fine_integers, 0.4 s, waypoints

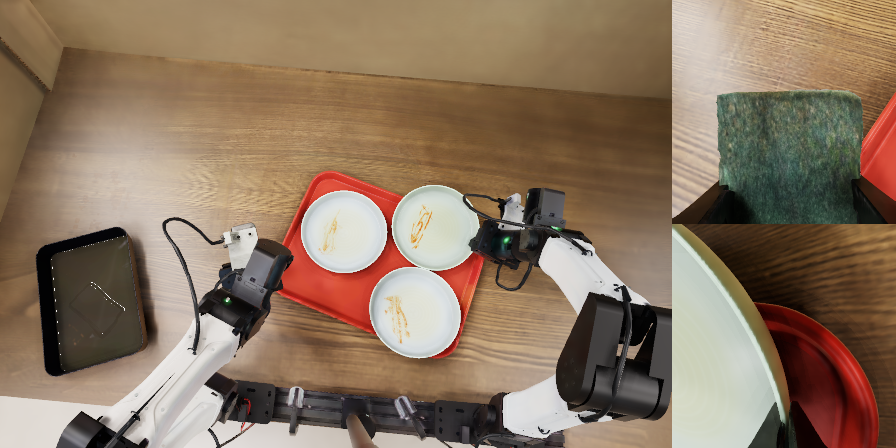R 349 -226 29, 25 34 -90, -23 -89 -40, 3. L 254 222 81, 55 22 -81, 36 -93 -1, 45. Camera 74 51 924, 31 2 -95, 9 -100 1
34893,-22649,2905,-27107,3929,-2890,325,25401,22196,8074,-28279,-5217,-9240,4486

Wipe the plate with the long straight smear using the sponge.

34872,-22648,2889,-27106,3936,-2875,0,26660,21845,9531,-28108,-5442,-9931,3440
